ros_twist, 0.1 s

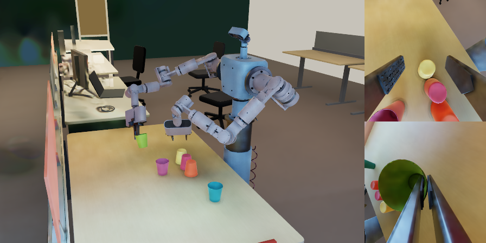R 611 -156 154, 12 60 -79, 62 -67 -41, 5. L 382 -28 169, -28 -61 -74, -93 35 6, 72. Camera 992 1674 932, -33 -88 -34, -94 35 0

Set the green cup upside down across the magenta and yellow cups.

right_twist: {linear: {x: -0.016, y: 0.028, z: 0.111}, angular: {x: 0.47, y: 0.16, z: -0.16}}
right_gripper: {position: 0.000}
left_twist: {linear: {x: 0.045, y: 0.018, z: 0.118}, angular: {x: -0.46, y: 0.29, z: 0.30}}
left_gripper: {position: 0.072}
